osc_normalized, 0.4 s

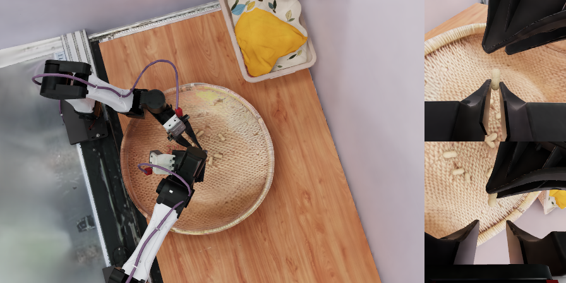R 314 22 208, 21 47 -86, 35 79 51, 36. L 310 59 174, 47 -88 -2, -88 -47 1, 12. Camera 282 -125 1493, 6 14 -99, 96 -28 2

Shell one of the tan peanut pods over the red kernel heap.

[0.009, 0.065, -0.057, 0.017, -0.026, -0.014, 0.18, 0.005, 0.004, 0.008, -0.004, -0.003, -0.003, 0.84]
